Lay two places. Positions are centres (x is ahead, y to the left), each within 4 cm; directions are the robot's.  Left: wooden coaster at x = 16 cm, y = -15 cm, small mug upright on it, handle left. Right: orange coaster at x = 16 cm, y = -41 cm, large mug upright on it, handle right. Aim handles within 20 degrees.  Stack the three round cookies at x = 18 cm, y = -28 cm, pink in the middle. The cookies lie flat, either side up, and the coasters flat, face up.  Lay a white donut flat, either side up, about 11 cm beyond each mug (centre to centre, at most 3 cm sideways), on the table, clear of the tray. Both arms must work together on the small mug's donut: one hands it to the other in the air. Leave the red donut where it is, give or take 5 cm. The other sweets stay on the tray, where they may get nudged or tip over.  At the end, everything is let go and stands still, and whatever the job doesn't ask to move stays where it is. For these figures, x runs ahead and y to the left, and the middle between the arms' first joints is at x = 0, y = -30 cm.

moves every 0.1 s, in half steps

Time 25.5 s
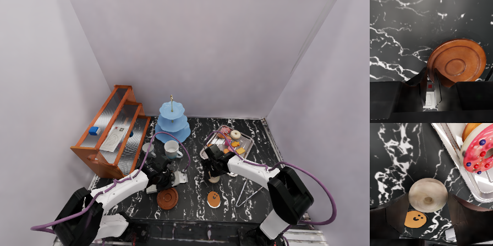C547 R546708336492594533595498530067 L484706317543590510514504401013

R506520494495500496490 L494526494492500507490
R505524493493500495490 L494528494492500507490
R507528492493500495490 L494524494494500506490
R507528492493500495523 L495522496494500506490
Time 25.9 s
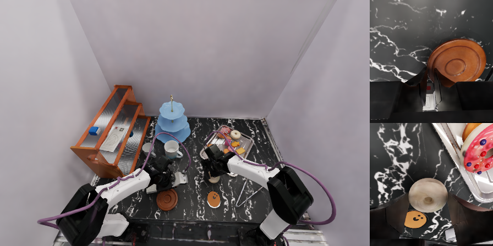C547 R546708336492594533595497530067 L484708317540591507514501401013

R507526492493500495523 L495522496494500506490
R505524493493500495522 L495520496496500505522
R505524493493500495500 L496514497496500502522
R505522493493500495500 L497510499500500500520
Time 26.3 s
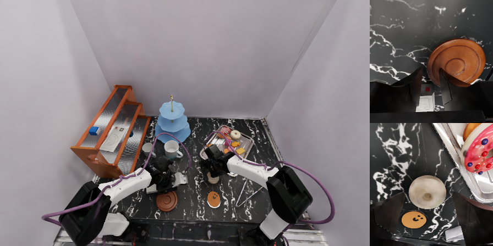C547 R546709336493594532595497530088 L483710316539592505514500401033

R505520493495500496500 L497510499
R505518493 L499510498
R504510495 L499510498
R504508495 L498510496
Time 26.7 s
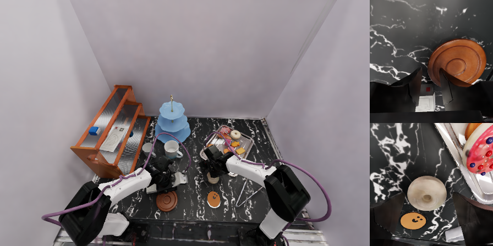C547 R547710335494595531595497530088 L484709317539592506515500401034

R504506498 L498510496
R503506496 L496510493
R508494489495500496500 L496510493
R513480482493500495500 L496508493
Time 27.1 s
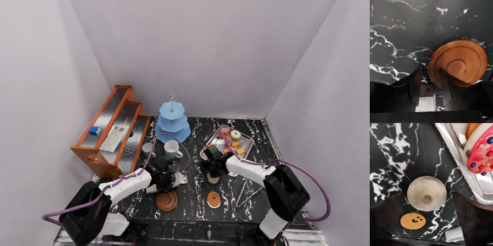C547 R547711335494595530595496530088 L484710317540592506515500401034

R516454480490498494500 L490494485494502506500
R515428481490496494500 L483482477489502508500
R507392517496486500500 L477454474486494512500
R502368546500478504500 L471426472485486515500
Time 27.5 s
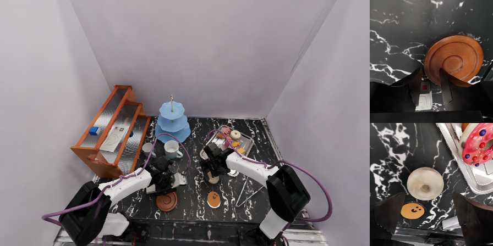C547 R547703335496597526594495533088 L482709314536593502515496401034

R508372595504470512500 L472382499494450519500
R517390627505466513500 L469352519503416526500
R525438648503464510500 L461358541508386527500
R523478651499462507500 L454378550511372528500
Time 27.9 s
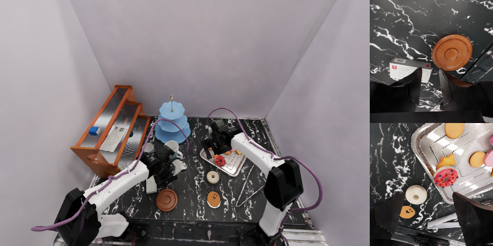C547 R549686360487593533591498542088 L481690320527595516548501412034

R520508651503464505476 L439414560512364526540
R515516653508466507476 L432436571513360525540
R511532626509476509483 L427454583519358522540
R509546600508484507500 L422458592528356522519
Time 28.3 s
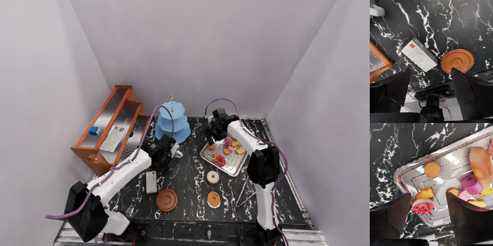C547 R552693384481592534586498551065 L474682331502595530590512457082

R505550547503490505500 L421460593536358519514
R498542522500494504500 L421460593543360520500
R495514512503496505500 L418460592549362519500
R495502507504496507500 L415458591554364521500
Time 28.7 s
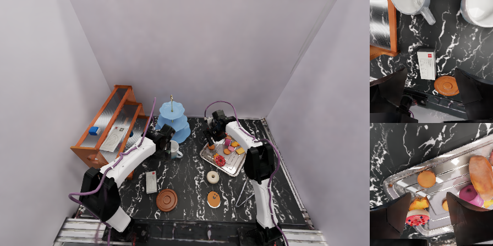C547 R552699387481592533585499553065 L466680345472589535595521522091

R497500504503496505500 L415456591561370524500
R498502501501496506500 L413452588564374527500
R498498501500496504500 L416456593565386528500
R497494504501496506500 L416458598563398528500
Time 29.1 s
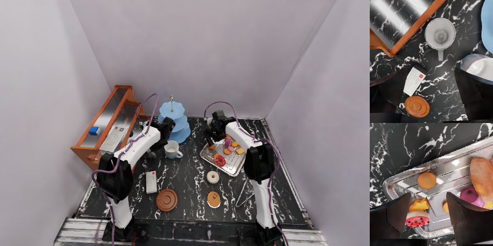C547 R552700387480592533585499553065 L458679361446578532565515574091

R499494503 L422472595549430524500
R501494502 L429482588533458519500
R504494503 L444496548518480517500
R503496501 L463502524510490515500
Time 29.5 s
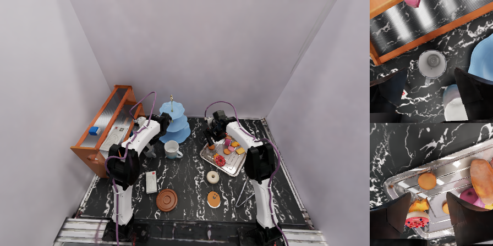C547 R552700388478592533584501554065 L450682372436572527546508589091

R500496500 L478494510509496513500
R499496498 L483490502506498515500
R499496498 L483484502506498515500
L483480502506498515500
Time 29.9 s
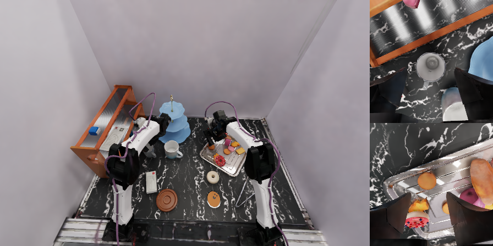C547 R552700387478592533584501554065 L449683373435571527545507589091

R500494500 L483480502505498513500
R498494501 L484480500505498513500
R500494500 L484482500505498513500
R498494501 L488484499503498510500
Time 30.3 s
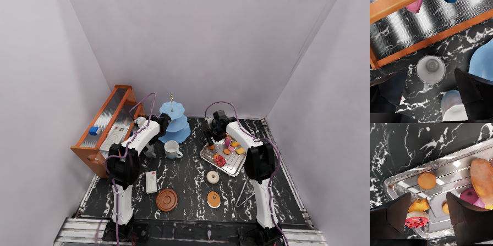C547 R552700387478592533584501554065 L448682373433568528544507589091

R498494501 L492488498502498508500
R500494500 L499492498
R500494500 L501494497
R500494500 L504496498
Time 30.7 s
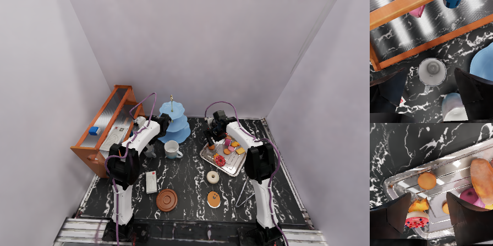C547 R552700387478592533584501554065 L447681373430566528543507590091

R500494500 L503496501
R500496500 L501496502
R500496500 L502496504
R500496500
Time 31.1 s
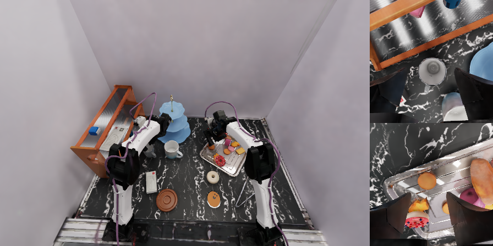C547 R552700387478592533584501554065 L447681373430566528543507590091

R500496500
R500496500
R500496500 L502504499
R500496500
R500496500
hold
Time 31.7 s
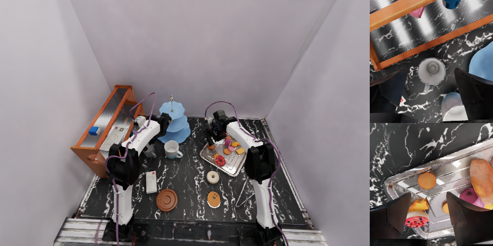C547 R552700387478592533584501554065 L447680373430566528543507590091

hold
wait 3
R495514503502498499500 L505518504503500496500
R488528507506494499500 L507532508504500495500
R487546505504490500500 L507552505504500495500
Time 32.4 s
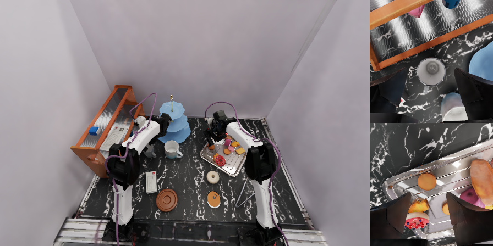C547 R552701387478592533584501555065 L447682373430566529543507590091

R490558503504490500500 L505566502
R492552507504492500500 L505564502
R490550507503494501500 L506556503503500496500
R490540507503496501500 L506546503503500496500
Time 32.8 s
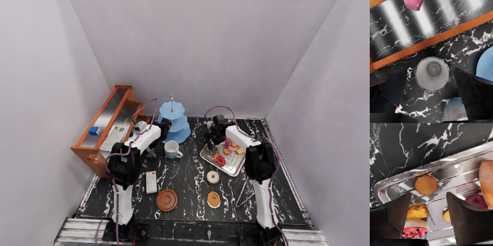C547 R553708387477592533583500556065 L447690373430566528543508590091

R490542507 L504542498499500498500
R493550499 L503532496
R493552495496496500500 L503522496
R494546497496496500500 L504514498
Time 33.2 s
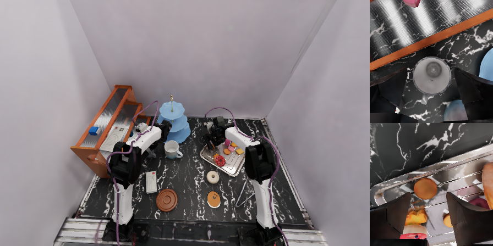C547 R553710387477591534583500556065 L447693373430566528543508590091

R492536498 L504512498
R492536498 L503512496501500497460
R493536495495496498500 L503512496501500497460
R494536494495496498500 L503510496501500497460
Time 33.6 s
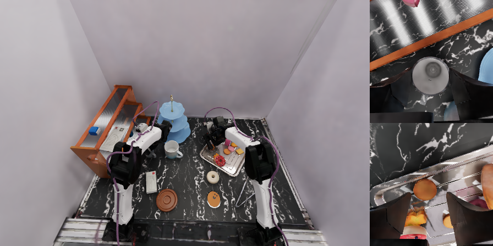C547 R552710388477591535583499556065 L447694373430566528543508590068

R494538494495496498500 L503510496500500496460
R494536494495496498500 L503510496500500496460
R494534494493498499500 L503510496498500496460
R496526493495498498500 L503510496
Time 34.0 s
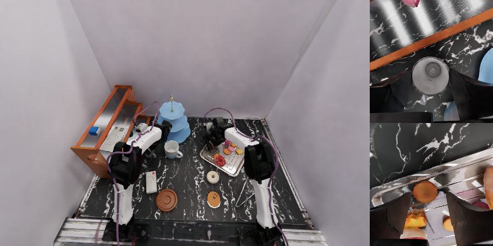C547 R552712388477591535582499557065 L447694373430565528543508590068

R496522493 L503510496
R496522493496498500460 L503508496
R496522493495498498460 L503510496
R499522494495500498460 L503510496
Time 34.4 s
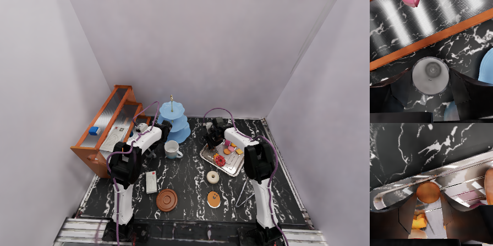C547 R551712388476591535582499558042 L447694373430565528543508590068

R502522492495500498460 L503508496
R502522492495500498460 L503508496
R502522492495500498460 L503508496
R502522492495500498490 L503510496
R502522492495500498490 L503508496
R502522492495500498490 L503508496
R502522492495500498490 L503508496
R502522492495500498490 L503510496
R502522492495500498490 L503510496
R502522492495500498490 L503510496
R502522492495500498490 L503508496
R502522492495500498490 L503508496
R502522492495500498490 L503508496
R502522492495500498490 L503508496
R502522492495500498490 L503508496
R506506481489500497490 L503508496
R509492470484500495490 L503510496
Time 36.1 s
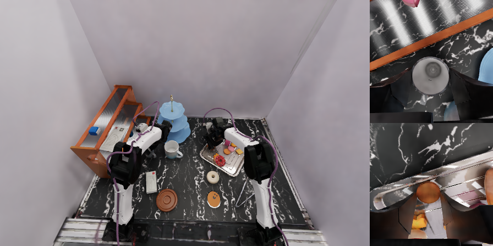C547 R551712388476591535582499558043 L447694373430565528543508590068

R505446463484500495490 L503510496
R503400460486500496490 L503508496
R480366450497494499490 L503508496
R461344441509490504490 L503508496
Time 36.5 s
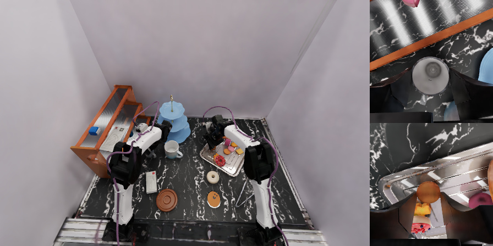C547 R551706383478593528581502559043 L447694373430565528543508590068

R439352403515484506490 L503508496
R425364379518482508490 L503510496
R421402354515480508490 L503508496
R419432358516482509490 L503508496
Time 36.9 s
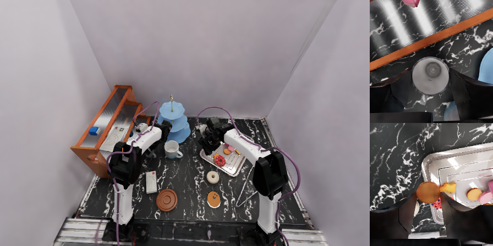C547 R538691362472592527571501571043 L447694373430565528543508590068

R421460363515486510490 L503508496
R422472367513490511490 L503508496
R420480373515492515490 L503508496
R417484376516492517490 L503508496
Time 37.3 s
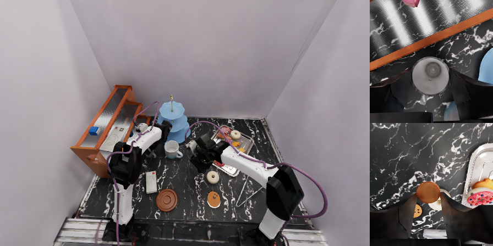C547 R526693336467592523560501580043 L447694373430565528543508590068

R419496384516492517490 L503508496
R422506394514494517490 L503508496
R438516422513498516490 L503510496
R450524445510504515490 L503508496
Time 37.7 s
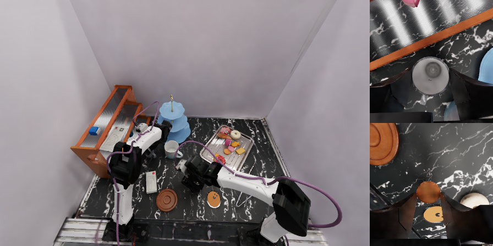C547 R516701315463591519549502587043 L447694373430565528543508590068

R466520475512508514490 L503508496
R475518495511510512490 L503508496
R482516510510510510490 L503508496
R487516514507510510490 L503508496
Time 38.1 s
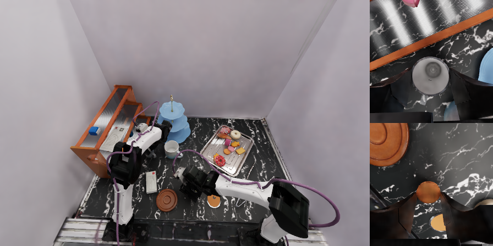C547 R514706311461590521549501587043 L447694373430565528543508590068

R493516513506510506490 L503510496
R498518508504510503490 L503508496
R498506508504510503490 L503508496
R494498510504508503490 L503510496
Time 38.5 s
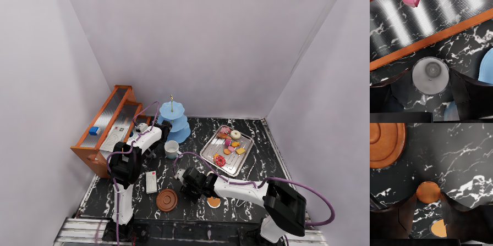C547 R514710311461590521549501587043 L447694373430565528543508590068

R495492512505508504490 L503508496
R495490512504508503490 L503508496
R497490511504508503490 L503508496
R497490511504508503490 L503508496
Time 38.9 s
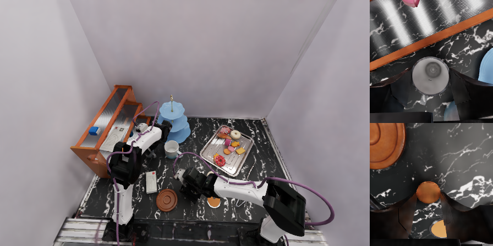C547 R514710311461590522550501587043 L447694373430565528543508590068

R497490511504508503490 L503508496
R496490509502506504490 L503510496
R497490506 L503508496
R496492505 L503508496
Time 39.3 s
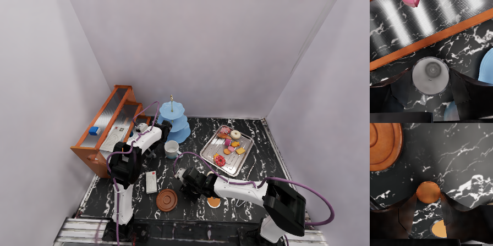C547 R514710311462589523552500585043 L447694373430565528543508590068

R496490505 L503510496
R496492505 L503510496
R497492504 L503508496
R496492502 L503508496
R496492502 L503508496
R496492502 L503508496
R496492502 L503508496
R496492500 L503508496
R496492500 L503508496
R496494500 L503508496
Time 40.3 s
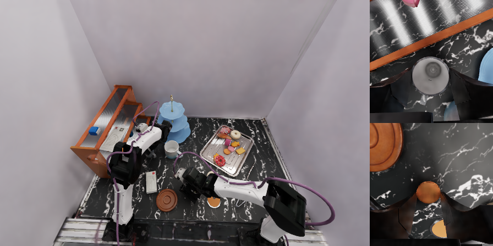C547 R514710311461589523553500585043 L447694373430565528543508590068

R496494502 L503508496
L503508496
L503508496
L503510496
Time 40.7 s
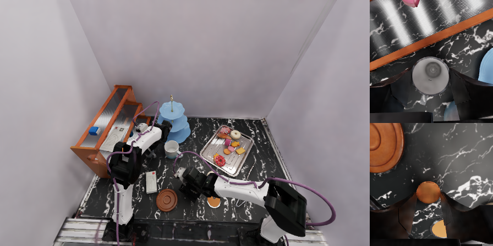C547 R513709312460589524553500585043 L447694373430565528543508590068

L503508496
L503508496
R504510498498500496490 L503508496
R504516495 L503510496
R506522494497500495490 L500488487495500498490
R509526495496500493490 L498468479490500499490
R511530494495500491490 L511440469488508495490
R512534496494500489490 L526410461487516493490
R511534494494500489521 L552394440485552485490
R511534494495500491521 L573378424485584476490
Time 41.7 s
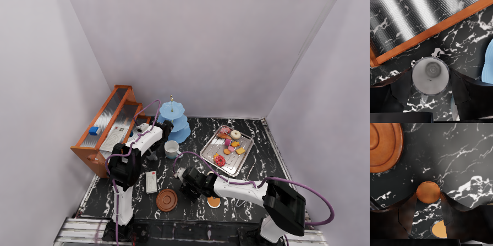C547 R513710312461589523553501585051 L452690366436572528553514584068

R511528494495500491520 L574382405484608475490
R509526495496500493500 L569400404485620476490
R510526497496500493500 L565428410486626483490
R509526495496500493500 L566450412488628486490
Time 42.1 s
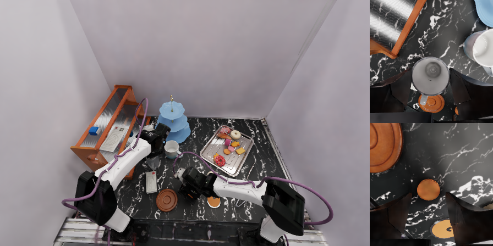C547 R514711312462590523553501585062 L461677348468583546589510544068

R516512491494500489500 L572452414492630486490
R522496486493500488500 L576446413500632484490
R526462488494498489500 L577440415508632482490
R527436492493496492500 L578438413515632478490
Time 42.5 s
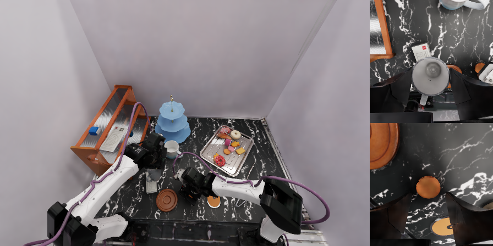C547 R515711311466592520553500585062 L469672332504587550599503486068

R549414524495500496500 L580438412522630477490
R571398551496504500500 L582438412527630474490
R604404587492520502500 L587442412537630471490
R623418602488532502500 L591448412544628467490
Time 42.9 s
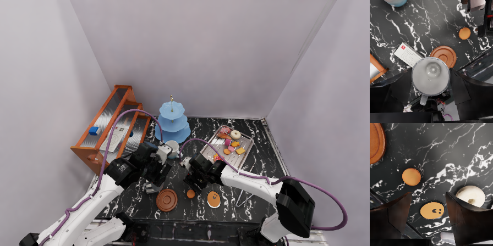C547 R524697322466591523560502580062 L478668317541581542575496434068

R629434601485536501500 L587476421548622463490
R627442595484536504500 L585494434552618458490
R622450595485536506500 L567524464547594461490
R619462599483536507500 L551540486543572466490
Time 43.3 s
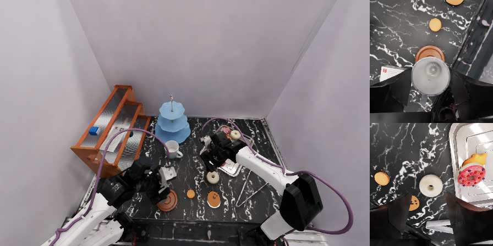C547 R543686343469590530578506563062 L484676304567571523535498406068

R620482601481538508500 L539536509534544470490
R622494600480538509500 L531526520528524476490
R622500600483538511500 L530504522524516478490
R619498602486538512500 L530494522523512479490
